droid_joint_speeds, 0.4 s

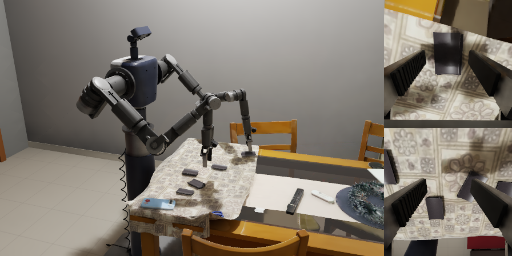R joints -40 86 59 -87 33 126 41, 477 -166 107, 0 1 -100, -1 -100 -1, 64. L joints -136 -92 140 -75 -24 103 -69, 616 220 55, 16 6 -99, 34 -94 0, 63. Camera 950 -1673 869, -32 88 -34, 94 35 0

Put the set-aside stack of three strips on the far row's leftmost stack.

[0.00, 0.00, 0.00, 0.00, 0.00, 0.00, 0.00, 0.13, -0.06, -0.38, 0.33, 0.24, -0.28, -0.05, 0.01, 0.13]
